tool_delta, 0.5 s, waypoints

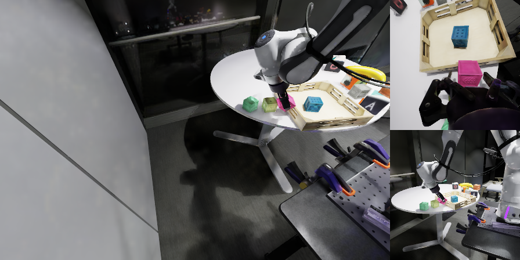R 392 479 606, 52 85 11, -9 18 -98, 88. Camera 543, -6 72 69, 100 8 0

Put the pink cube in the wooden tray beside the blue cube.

R501501499500500500460
